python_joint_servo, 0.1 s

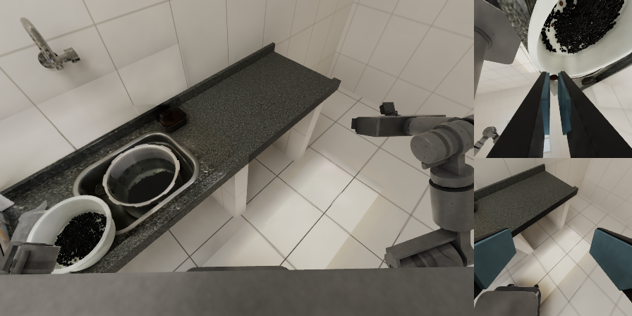R joints 131 -88 69 106 0 -99 -160, 534 -388 353, 74 1 -67, 2 -100 1, 82. L joints -105 -83 6 -107 -35 138 -67, 218 521 177, 52 -49 -70, 77 62 14, 8. Torso joints 111. Base. Camera 77 -2 816, 59 0 -81, -1 -100 -1
right.servo_j([2.292, -1.540, 1.201, 1.848, -0.003, -1.731, -2.795])
right.gripper.move(0.082)
left.servo_j([-1.834, -1.453, 0.113, -1.872, -0.615, 2.402, -1.172])
left.gripper.move(0.008)
torso.move(0.111)
base.move(0.000, 0.000, 0.000)

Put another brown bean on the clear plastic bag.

left.servo_j([-1.776, -1.426, 0.198, -1.839, -0.612, 2.331, -1.037])
left.gripper.move(0.005)
